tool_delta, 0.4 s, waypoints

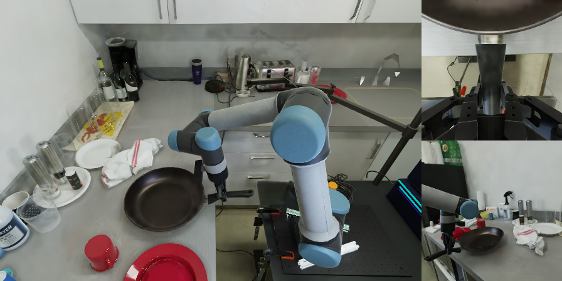R 51 729 576, 21 98 -1, 3 1 100, 26. Camera 801, 0 62 78, 100 0 0

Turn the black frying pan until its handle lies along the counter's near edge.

R517603495486501441474
